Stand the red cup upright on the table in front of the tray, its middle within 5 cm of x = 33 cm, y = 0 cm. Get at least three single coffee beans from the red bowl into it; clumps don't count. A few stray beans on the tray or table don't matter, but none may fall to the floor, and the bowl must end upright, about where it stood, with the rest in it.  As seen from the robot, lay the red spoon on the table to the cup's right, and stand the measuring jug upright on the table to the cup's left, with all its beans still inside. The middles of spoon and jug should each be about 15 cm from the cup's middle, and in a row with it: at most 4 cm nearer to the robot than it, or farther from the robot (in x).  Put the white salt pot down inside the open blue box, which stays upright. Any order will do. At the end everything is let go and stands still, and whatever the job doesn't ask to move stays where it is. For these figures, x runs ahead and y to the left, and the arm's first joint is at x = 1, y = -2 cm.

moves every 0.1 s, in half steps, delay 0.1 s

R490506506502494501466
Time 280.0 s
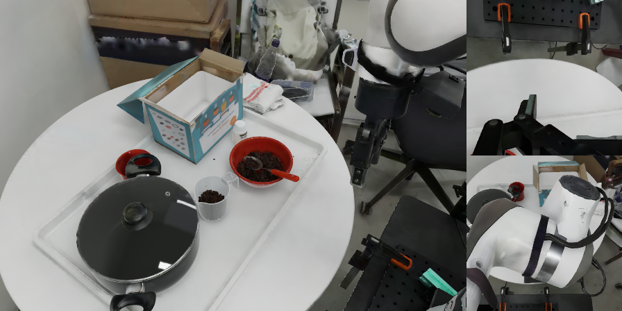C548 R556622345497594466446470422088e629518280

R482510514503488503466
R459524528505472503468
R442534540509460505478
R417548561511444505488
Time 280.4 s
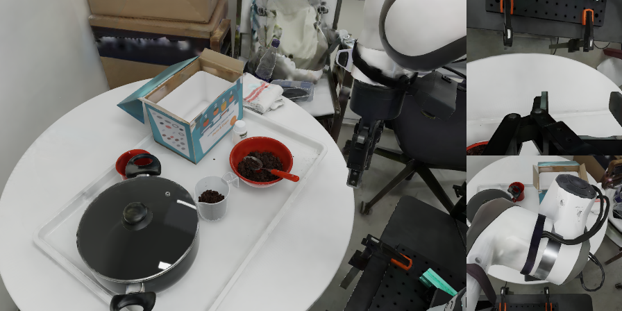C548 R553623346497595468452471417061e627517282

R401556577513434506500
R389562590515426506500
R383568597515422506500
R380572600515420506500
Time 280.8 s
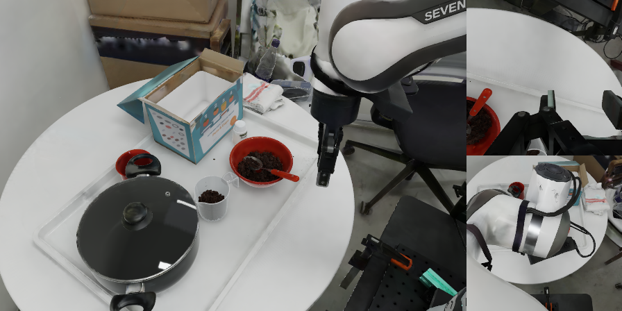C548 R539631354500597476481477405054e616513294

R379572602515420506500
R377572602517420507500
R374572601517420507500
R374570599514422508500
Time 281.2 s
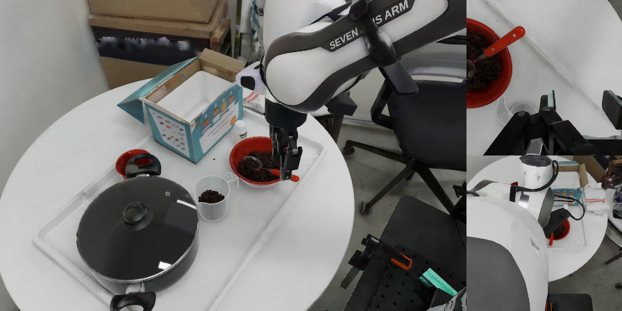C548 R523641366503599487521486403054e595513306

R373568596514424508500
R384562585512432507500
R395554575512440507500
R416542558509454506500
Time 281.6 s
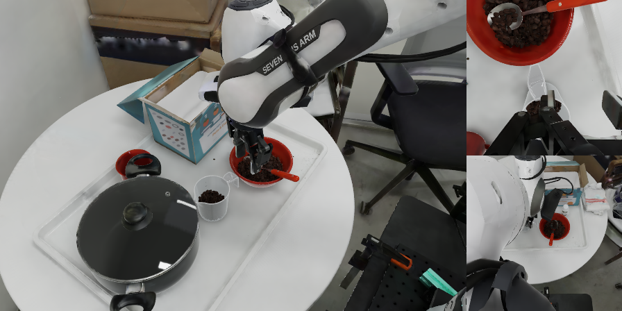C548 R507650378502600496555496416054e577517313

R436528545505464505500
R458514532503478503500
R473504524501488504500
R481498516499494504500
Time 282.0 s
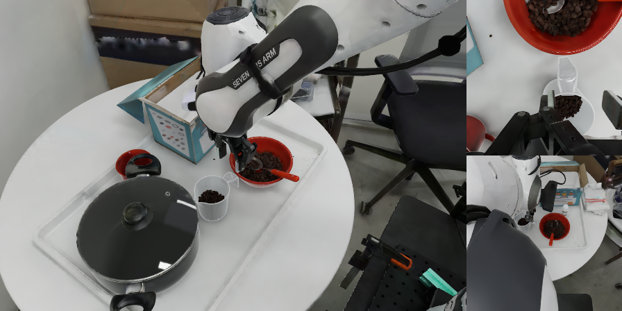C548 R499655383502600500568499427054e568521317

R487496511
R487496509
R487496509
R490498508
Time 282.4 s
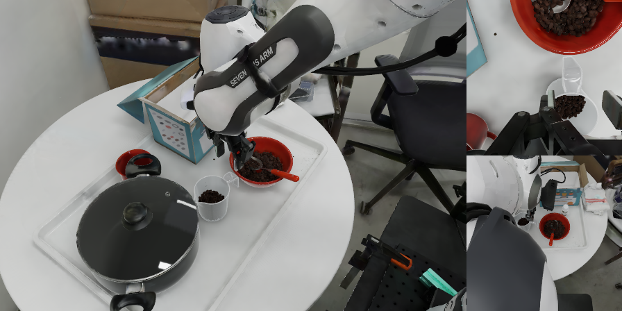C548 R498655384501600500569500428054e568522317

R495500505
hold
hold
hold
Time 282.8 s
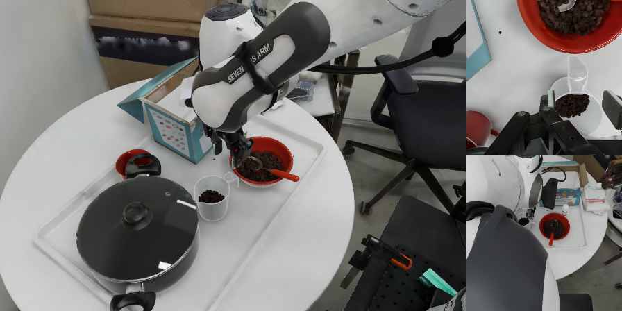C548 R497655385500600500570500428054e567522318

hold
hold
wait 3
R503510497
R505522497
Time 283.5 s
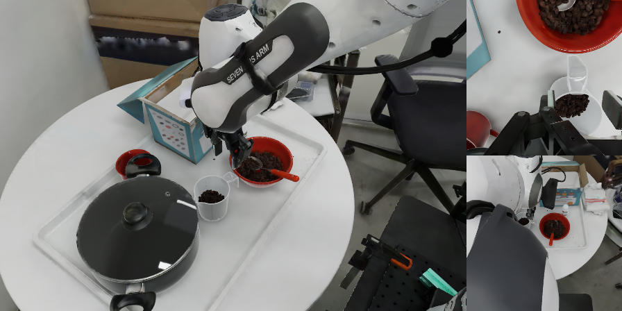C548 R497655385500600500570500428054e567523318

R510548494
R512574493
R510588494
R509592496
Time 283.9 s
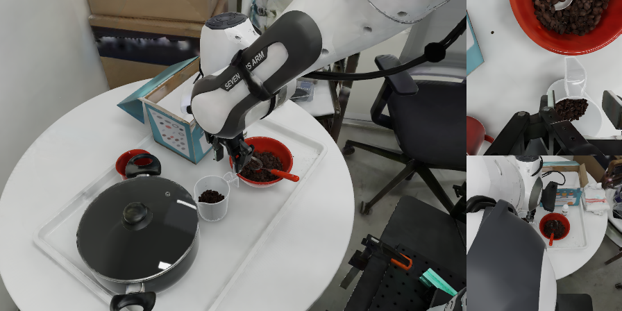C548 R498660384501600498569498428054e565524320

R504578499
R504560501
R501538502
R499524504
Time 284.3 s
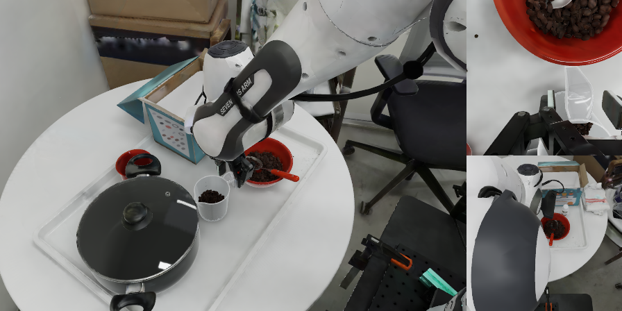C548 R499672383502600498569497428054e560528323

R498512506505498503500
R497506505505498503500
R497504505
R499502504
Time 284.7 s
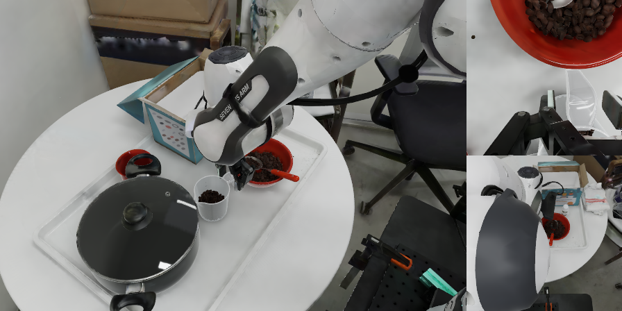C548 R499674383501600498570498428054e559529323

R499504504
R499504504
R501504502
R504504499
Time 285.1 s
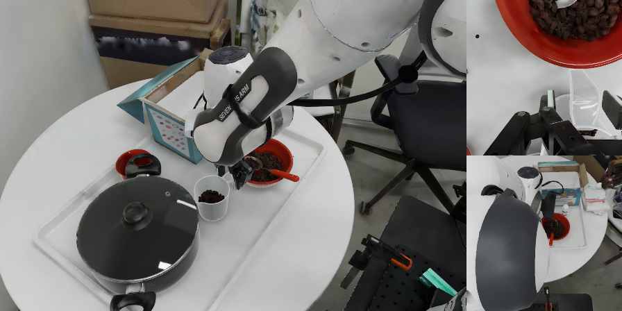C548 R498674384500600499570499428054e558529323

R505502497
R505500497
hold
hold
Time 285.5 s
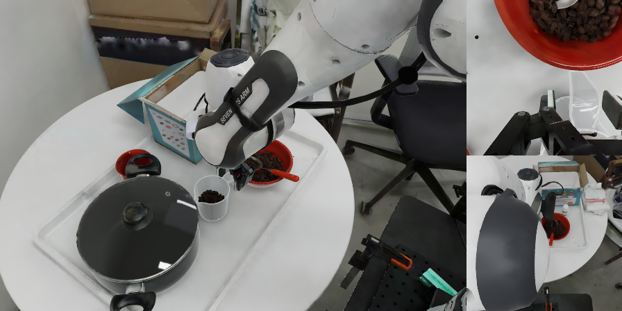C548 R499674384500600500570500429054e558530323

R500496500
R500496500
R500496500
R500496500
R500496500
R500496500
R500496500
R500496500
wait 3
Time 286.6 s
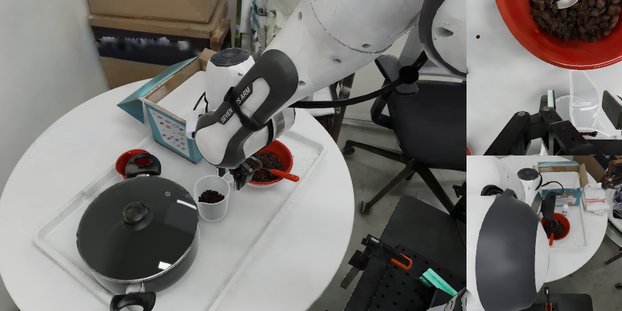C548 R498674384500600500570500429054e558529323

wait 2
R502500499498500499460
R502500499498500499460
R502500499498500499460
R502500499498500499460
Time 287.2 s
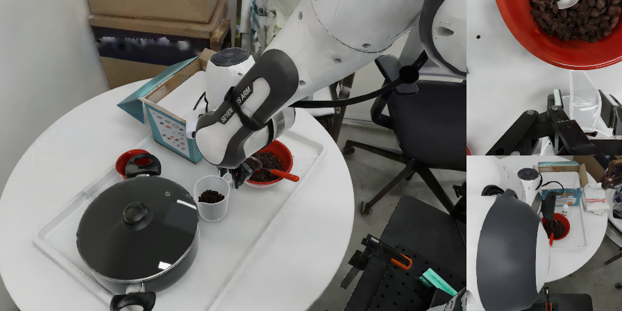C548 R499674384500600500570500429036e559529324

R501500496498500499469
R501500498500500500477
R501500498500500500477
R501500498500500500477
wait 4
R502490494
R502480492
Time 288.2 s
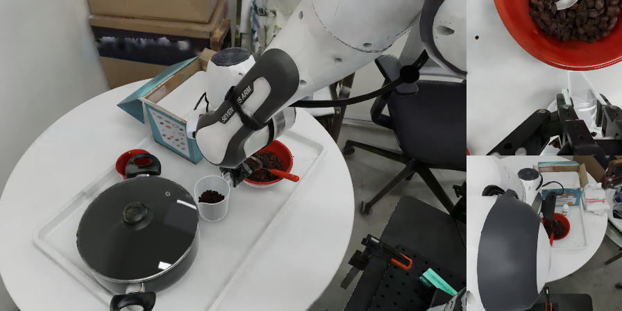C548 R499674384500600500570500429024e559529323

R503464488
R504452486
R504454486
R505462489
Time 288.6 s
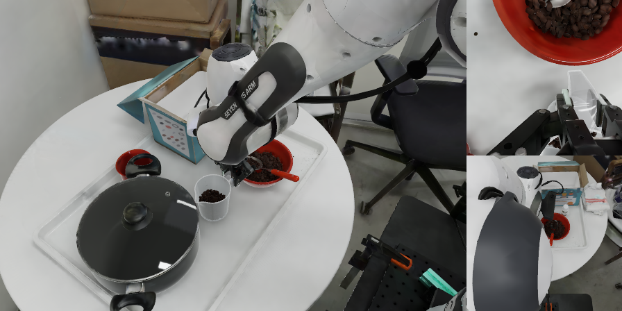C548 R499670382500600499571500429024e561527322

R504476493
R504488499
R501494502502504499490
R501498504503506497490
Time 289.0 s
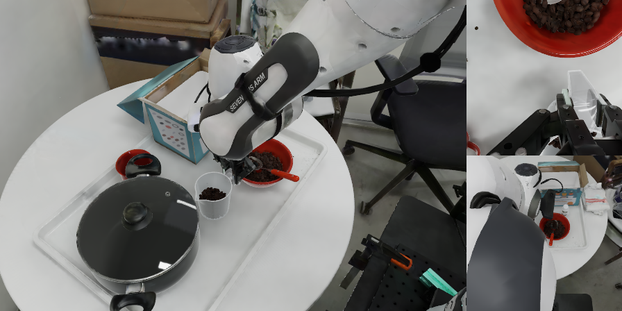C548 R500667381499600499572500430024e564525320

R498498506503506497490
R498496506502506499490
R497498505
R497498505
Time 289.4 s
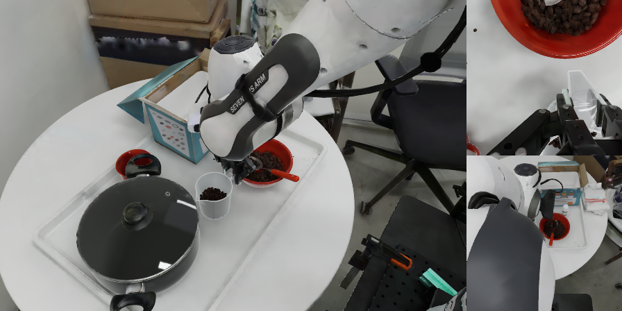C548 R500667381500600499571499429024e564525320

R497498505
R497498503
R497498503
R497498503
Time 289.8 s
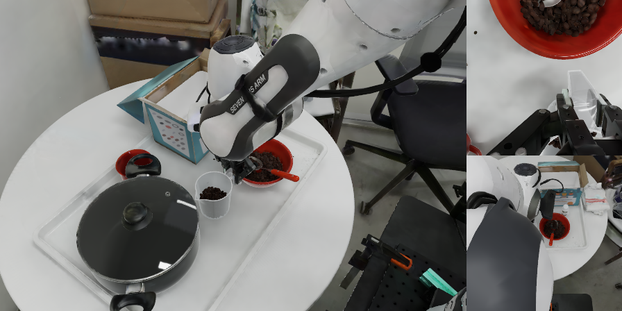C548 R500666381500600499570500428024e564525320

R497500503
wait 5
R505496491500502500490
R509488482500506500490
R519478453500514500490
R530468425500522500490
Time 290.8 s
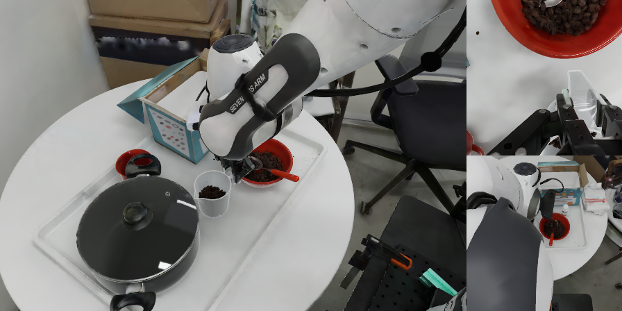C548 R500666381500600500568500427024e565524319

R544470383500536500490
R554476353500546500490
R562482332499554502490
R566488323501558504490
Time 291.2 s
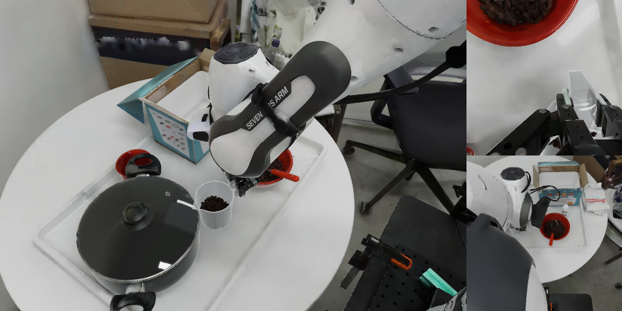C548 R503663367502600500554498416024e570520313

R569490322501560504490
R569490322502562507490
R566490323502562507490
R564490325502562509490
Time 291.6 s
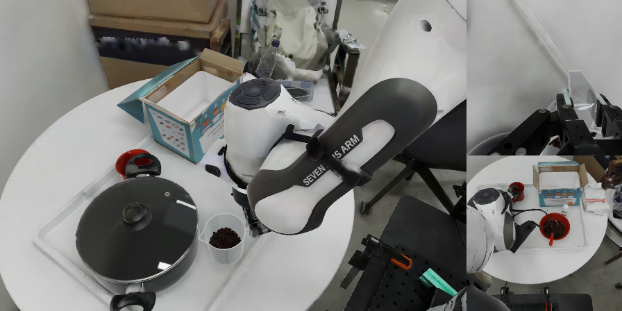C548 R511663342504600500527499404024e581515306

R562492332502560509490
R559496342500556506490
R546518382500544506490
R534540418500530506490
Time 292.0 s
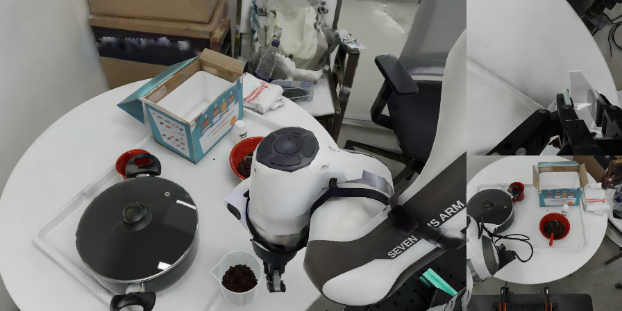C548 R519663318503600500498500400024e591512300

R522552456500518506490
R515558481499512504490
R508552492499506502490
R503546497
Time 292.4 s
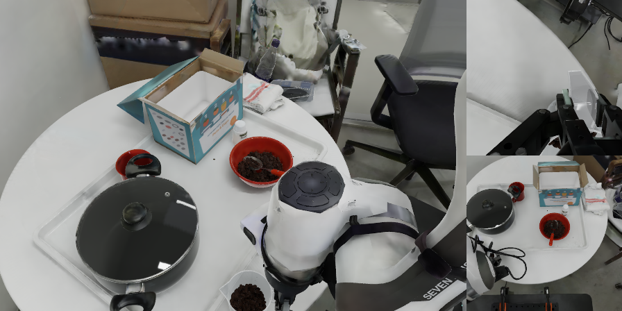C548 R522669311501600500488500401024e589512299

R502538499
R501530498
R498520499
R496514501
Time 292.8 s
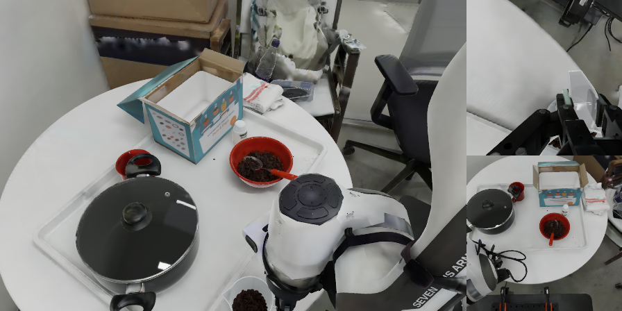C548 R523673310501600500487500401024e583513300

R495508503
R495506503
R495506503
R496506501
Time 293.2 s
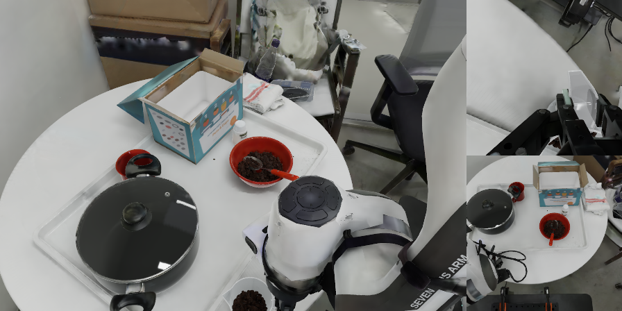C548 R523674310501600500487500401024e582514300

R498506501
R498506499
hold
hold
